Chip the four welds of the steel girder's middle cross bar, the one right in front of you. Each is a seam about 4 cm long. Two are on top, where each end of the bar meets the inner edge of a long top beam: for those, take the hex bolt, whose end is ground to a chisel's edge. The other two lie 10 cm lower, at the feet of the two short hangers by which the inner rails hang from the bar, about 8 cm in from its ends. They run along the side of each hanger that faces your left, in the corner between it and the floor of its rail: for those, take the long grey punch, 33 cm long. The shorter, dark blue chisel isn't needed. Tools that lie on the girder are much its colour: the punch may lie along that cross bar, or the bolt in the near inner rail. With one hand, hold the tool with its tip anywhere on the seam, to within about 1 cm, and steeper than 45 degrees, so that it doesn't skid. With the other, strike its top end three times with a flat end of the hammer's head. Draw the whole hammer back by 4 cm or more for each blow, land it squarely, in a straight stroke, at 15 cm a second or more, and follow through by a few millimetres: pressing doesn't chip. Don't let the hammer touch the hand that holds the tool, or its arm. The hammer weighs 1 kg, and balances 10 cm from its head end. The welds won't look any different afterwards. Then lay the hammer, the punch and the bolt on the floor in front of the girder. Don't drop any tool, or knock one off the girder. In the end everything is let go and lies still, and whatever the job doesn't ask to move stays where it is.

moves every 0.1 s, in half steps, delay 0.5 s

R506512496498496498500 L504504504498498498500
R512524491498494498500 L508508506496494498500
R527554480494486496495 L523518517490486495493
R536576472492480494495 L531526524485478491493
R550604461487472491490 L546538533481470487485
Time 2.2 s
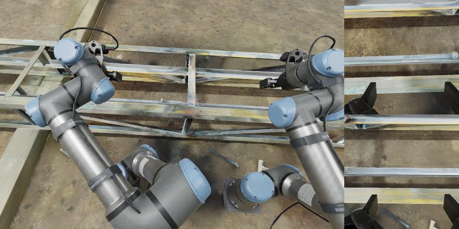C557 R607654386501588548600500497087 L428653396503587549600501492088

R556616457487470491494 L552542537479466485491
R559624455487468491490 L560544541475462485484
R560624457487468491495 L561544543475460485491
R559622455487466491490 L563544542475458489484
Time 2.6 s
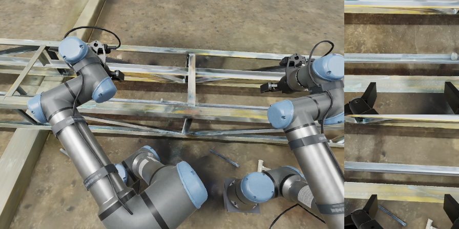C557 R610661384500589546600499503085 L431656397502589546600498498085

R561622454487466491495 L565544542475458491492
R559622453488466493491 L567540544476458493485
R559624453488466493495 L569540542476456495492
R559622451488466493491 L571538542476456497484
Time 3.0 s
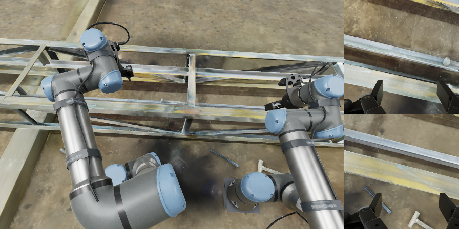C557 R620682376497592538597494522075 L441664404502594533597490521069

R561622450490466493494 L571540542476454499491
R559624451490466495490 L573540542478454501484
R559624451488466495494 L574542540478452501492
R557624449488464495492 L576544538478452501487
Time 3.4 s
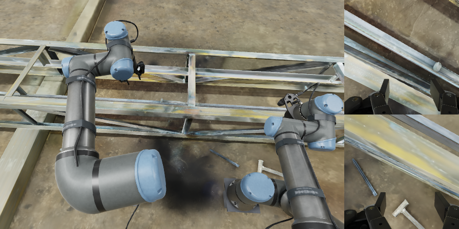C557 R631705368495595530590491544065 L453672412501598518587491548053

R559622447488464495500 L576546538478452503494
R559620443490464495500 L578544538478452505494
R559618443490462497500 L578542538478450505500
R559616441490462497500 L578538538480448505500
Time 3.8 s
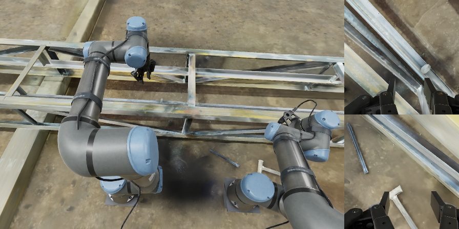C557 R642727359494597522577491563055 L466679420498600502569499573037

R559614439490460499500 L578536538480448507500
R551612445492466500500 L570542530482454509500
R542608456494472500500 L561552523482458509500
R527594474496484500500 L541560508488472505500
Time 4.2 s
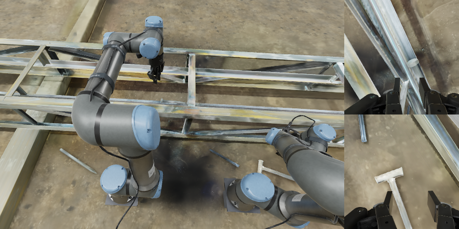C557 R653750349493599513560494580050 L480687426498599487543512589028

R515580483498490500500 L526562499494482502500
R506554494 L510548491498494500500
R504536498 L506532492
R502514502 L502514496
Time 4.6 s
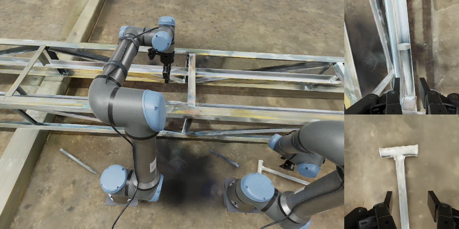C557 R663771338491599505540498592050 L493695433499597475512525596028

R502506502 L502506498
hold
hold
hold
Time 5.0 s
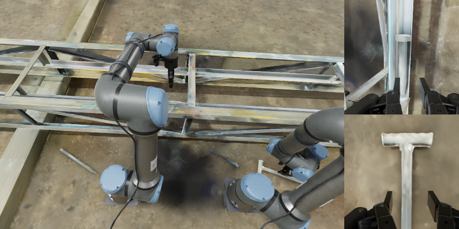C557 R666784335491600504534500594050 L498705432500596471501529596028

hold
R498510498 L502512494
R498522498 L501526490500500502500
R494552496 L503558478
R490574497 L502580470502502500500
R490578497 L502586468
R492566498 L501572474
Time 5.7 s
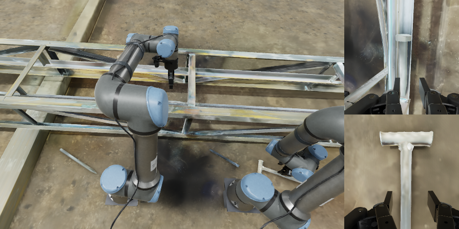C557 R666785335491600504534500594050 L498706432500596470501530596028

R496544500 L501548482
R496530500 L499532488
R500512500 L500514496
R500506502 L500506498
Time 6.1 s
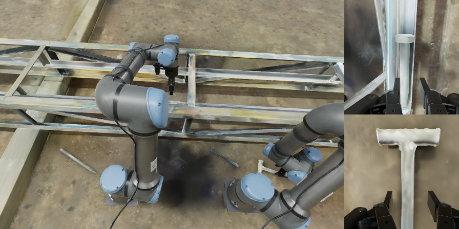C557 R665795335491600504534499594050 L498717428500596471501529596028

hold
hold
hold
hold
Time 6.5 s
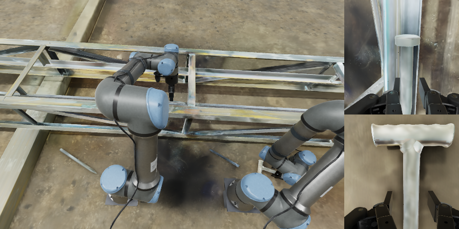C557 R664803335491600504534500594050 L498726425500596471502529596028

L500502500
L502504500
L502506498
L502506498
L500506498
L500504500
L500506498
L500506498
L500506498
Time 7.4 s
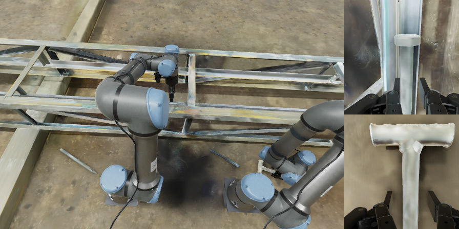C557 R664804335491600504534500594050 L499727424500596471502529596028

hold
L500504500
L500506498
L500506498
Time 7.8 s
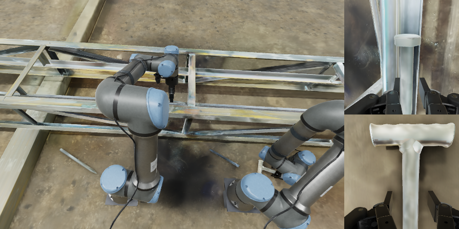C557 R664804335491600504534500594050 L499728424500596471502529596028

L500504498
L500504500
L500506498
L500506498
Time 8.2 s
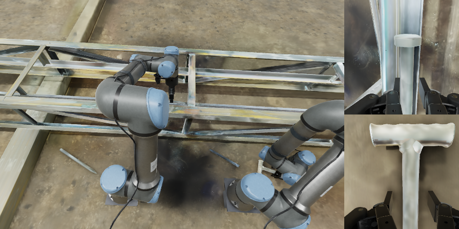C557 R664804335491600504534500594050 L499729424500596471502529596028

L500504498
L500504500
L500504502
L500504502
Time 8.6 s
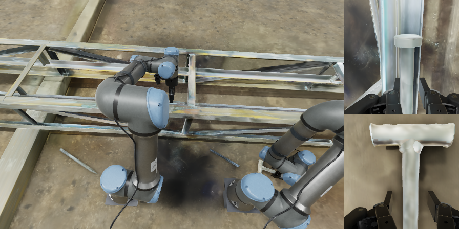C557 R664804335491600504534500594050 L499729424500596471502529596028

L500504504
hold
hold
hold
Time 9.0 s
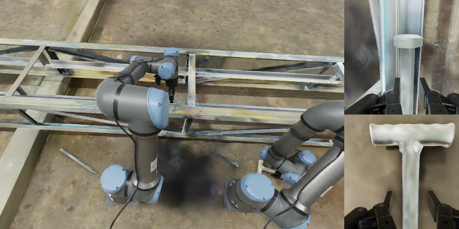C557 R664804335491600504534500594050 L499730423500596471502529596028

hold
hold
hold
hold
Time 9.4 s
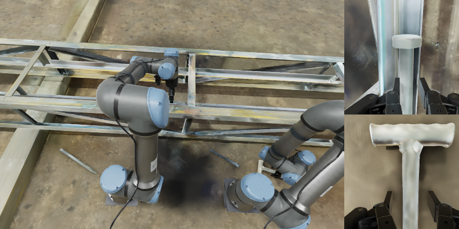C557 R664804335491600504534500594050 L499731423500596471502529596028

R500498500498500500460 L500498500500502500473
R500498500498500500460 L500498500500502500473
R500498500500500500460 L500498500498500500473
R500498500500500500466 L500500500500500500482
R500498500500500500477 L500500498500500500482
R500498498500500500477 L500500498500500500482
R502496500500500500477 L500496498
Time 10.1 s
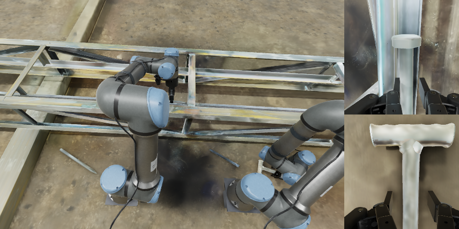C557 R664803335491600503534500594041 L499731424500596471502529596023

R500496500 L500496498
R498484500 L500486504
R500470502 L498478506
R488434509506496500490 L495454514510508503490
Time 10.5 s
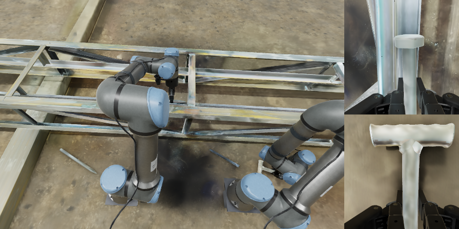C557 R664803335491600503534501594022 L499731424500596471503529596019

R479408515510494501490 L489436519518514505490
R462378528516490503490 L485428519530524506490
R452366535518488505490 L481436515537530508490
R440360539524484505490 L480448509543534510490
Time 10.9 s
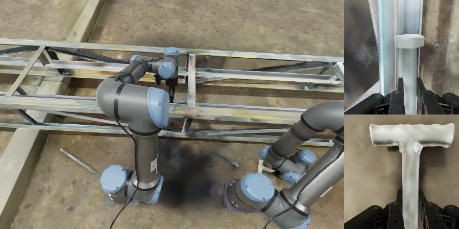C557 R664802335491600503534500594022 L499730424500595470502530595019

R438364542526484503490 L482452507543536512490
R438366542528484498490 L488454501541534512490
R436366544528486496490 L492454498541534512490
R436366542530488494490 L498452496541534512490
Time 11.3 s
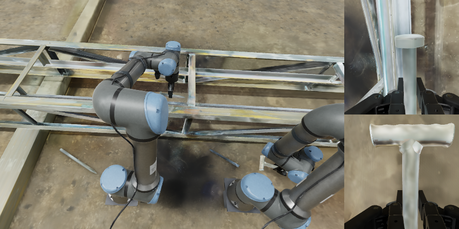C557 R660784338489599509530494595022 L497719427494598483511517598019

R436366542530488492490 L500448496541536514490
R436366544530488492490 L506444494539536516490
R435366546532488492490 L510444491539536516490
R431368550534490494490 L515444489537534516490
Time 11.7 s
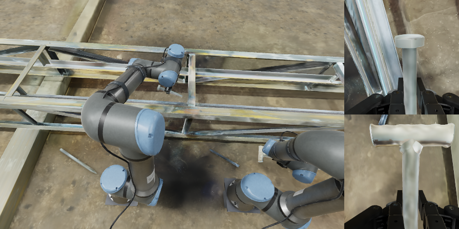C557 R648759346487596524520479596022 L494711428487598512533493594019

R429368552536490494490 L519444487537534516490
R423372557536488496490 L525446485535534516490
R421374561536488498490 L527450480535536516490
R416378567536486504490 L531454478535534516490
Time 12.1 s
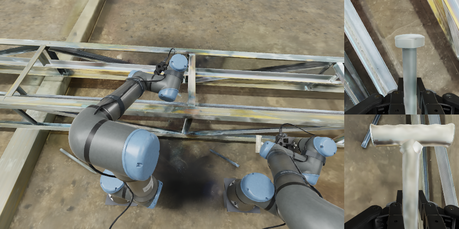C557 R636734354489590541512460591022 L494701427484590540554474580019

R414380573539486508490 L533458476535534516490
R410388575539484510490 L539464474535532516490
R408392577539484512490 L538466470533532518490
R404398578537482514490 L542472468533532518490
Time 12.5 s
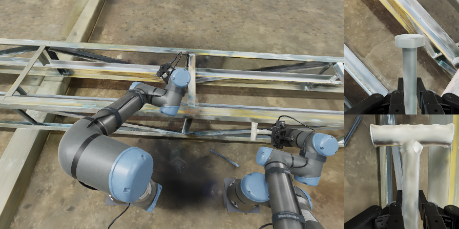C557 R623711364488579560504440580022 L498691425487577563573464558019

R402402578535482514490 L542476468531532518490
R398406576535482512490 L544480467531532518490
R396406574535484512490 L544480465531532518490
R392408570535484510490 L546482463531534518490
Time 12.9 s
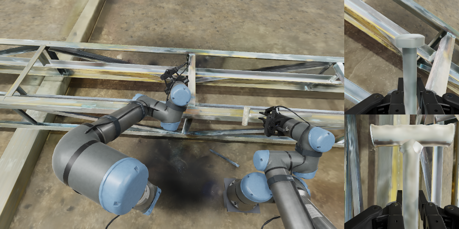C557 R607690377478562575500423564022 L504684421496560580587462532019

R390408568535486508490 L546482463531534518490
R384412565534488504490 L546484461531534520490
R379414561534490502490 L546486461531534520490
R381426553532494498490 L542498464529530520490
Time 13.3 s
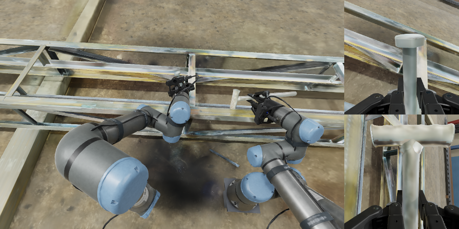C557 R588672391465542584501411545022 L512679415508542590595469506019

R387436549530496496490 L538510468527528516490
R408470535522498497490 L525530477519518513490
R427494526518498497490 L515538485510512507490
R463516510510500497490 L506534494504504504490
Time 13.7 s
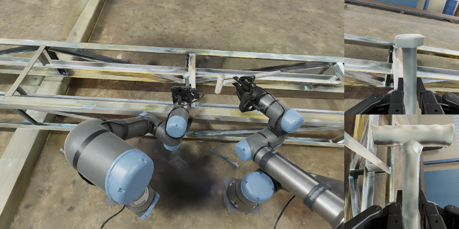C557 R568656404456521587502403525022 L521676408524525594596482480019

R482520505 L504524496
R500514500 L500512500
R498506500 L500506500
hold
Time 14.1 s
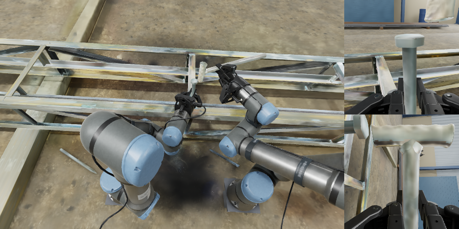C557 R548647412453507588500400508022 L527678403536514592593496464019

hold
hold
hold
L500506496
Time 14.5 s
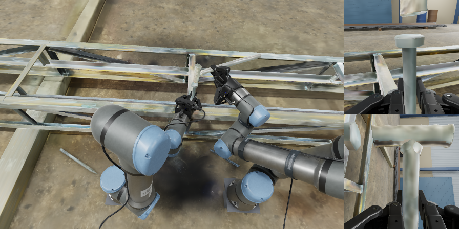C557 R544650413453505588499400505022 L527682402538513592593497462019

L502514494
L502518496
L502518498
L500510500
L500504498
L500504500
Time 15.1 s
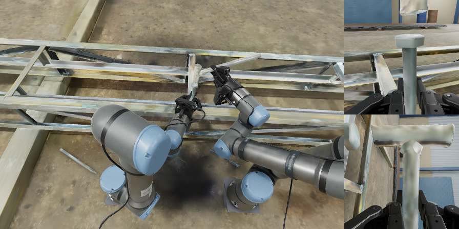C557 R544650413453504588499400504022 L527683402538513592593497462019

hold
hold
hold
hold
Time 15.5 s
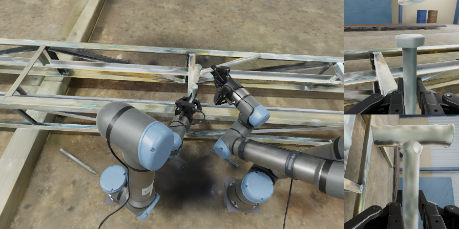C557 R544649413453504588499400504022 L528685402538512592593497462018

hold
R498472502
R498442504
R498430504
R498446502
R500558498
R502658492
R500608496
R498464500
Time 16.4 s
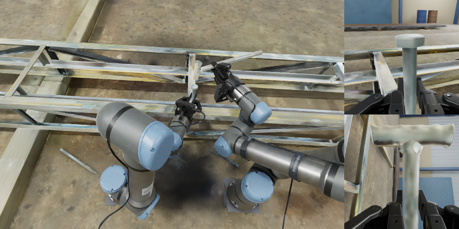C557 R544644413453505588499400505022 L528685401538512592593497462018

R498388504502498502476
R500420504500500500477
R500536500500500500477
R502628494500500500477
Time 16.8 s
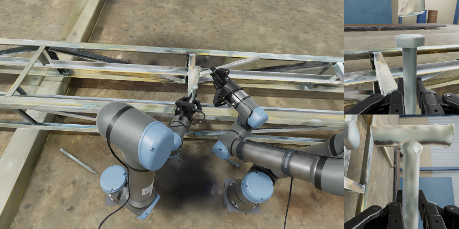C557 R544656412454505588499400505023 L527685401538512592593497462018

R500582496
R498448502
R496384504502500502475
R498418504500500500477
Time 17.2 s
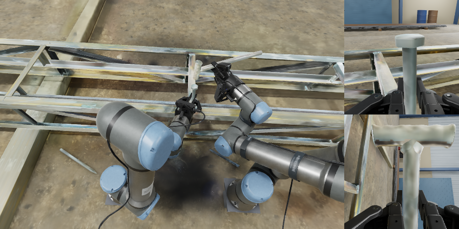C557 R544644413453504588499400504022 L527685402538512592593497462018

R500538498500500500477
R502628492500500500477
R500612496
R498508500
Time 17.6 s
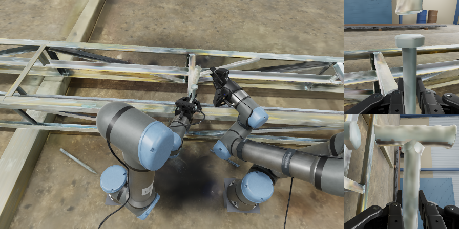C557 R544650413453504588499400504022 L527685401538512592593497462019

R498452502500498500475
R500466502500500502477
R500484502500500502477
R498492500500500500477
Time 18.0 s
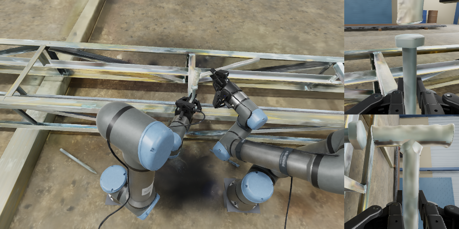C557 R544658412453504588499400504023 L527685401538512592593497462019

hold
hold
hold
hold
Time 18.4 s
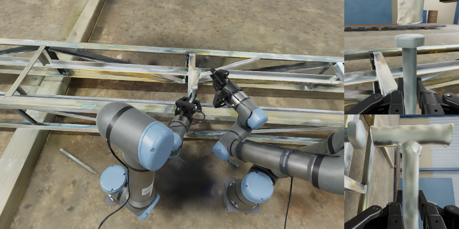C557 R544654412453504588499400505022 L527685401538512592593497462019

hold
hold
hold
R500488504 L500492504
